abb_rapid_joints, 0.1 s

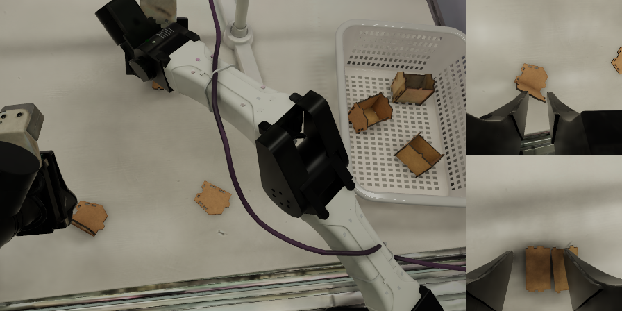R joints 44 152 135 -36 31 34, 492 75 26, 71 -2 -70, -1 -100 1, 61. L joints -36 46 36 -43 -15 -37, 188 197 120, 62 -14 -77, 4 -98 21, 22. Camera 21 5 719, 37 -9 -93, -2 -100 9
T_ROB_R: MoveAbsJ [44.1,152.5,135.0,-36.4,31.1,34.1], vmax, fine, tool0;
T_ROB_R: g_MoveTo 60.9;
T_ROB_L: MoveAbsJ [-36.1,46.0,35.9,-42.7,-14.6,-37.2], vmax, fine, tool0;
T_ROB_L: g_MoveTo 21.7;

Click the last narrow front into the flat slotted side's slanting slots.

T_ROB_R: MoveAbsJ [44.1,153.3,135.3,-37.3,29.5,34.8], vmax, fine, tool0;
T_ROB_R: g_MoveTo 61.1;
T_ROB_L: g_MoveTo 21.6;
